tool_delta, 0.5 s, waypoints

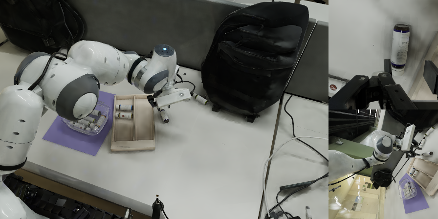R -6 1069 815, -1 100 4, -94 1 -34, 43. Camera 1147, 0 80 60, 100 0 0

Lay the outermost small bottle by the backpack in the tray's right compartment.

R500498563499499504501
